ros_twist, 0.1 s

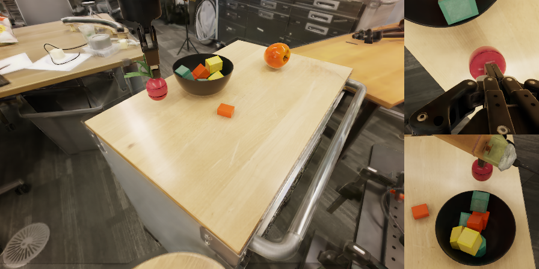R 720 129 96, -2 -1 -100, -83 56 1, 4. Camera 359 392 313, 46 -54 -70, -78 -63 -2

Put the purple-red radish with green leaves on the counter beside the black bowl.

twist: {linear: {x: 0.000, y: 0.000, z: -0.023}, angular: {x: 0.00, y: 0.00, z: 0.00}}
gripper: {position: 0.000}
